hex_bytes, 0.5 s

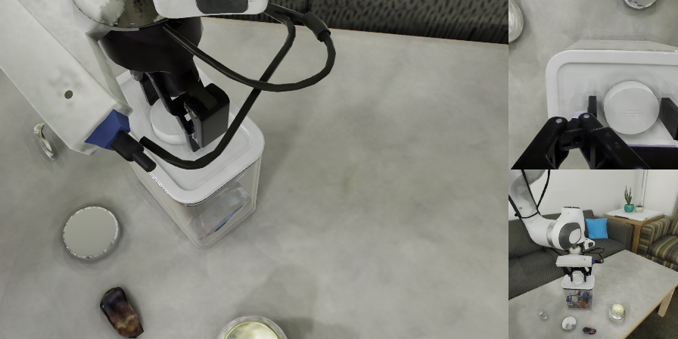R -76 411 264, 1 100 0, -65 0 76, 64. Camera 579, -1 89 45, 100 1 0

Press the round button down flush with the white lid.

7FA7F975B800800800452
